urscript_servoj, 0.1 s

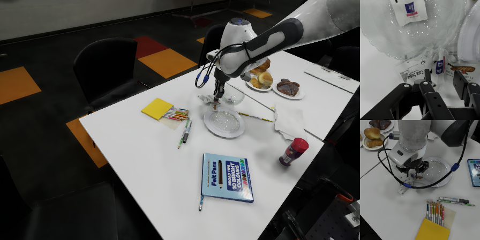R joints -9 49 5 -88 -11 142 -49, 715 -64 56, 7 -5 -100, -76 64 -8, 37. Camera 256 525 603, 54 -45 -71, -57 -82 9
servoj([-0.1535, 0.8596, 0.0857, -1.5405, -0.1852, 2.4749, -0.8524])
rq_move(148)

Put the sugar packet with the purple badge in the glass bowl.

servoj([-0.1478, 0.8914, 0.0781, -1.5242, -0.1926, 2.4939, -0.8455])
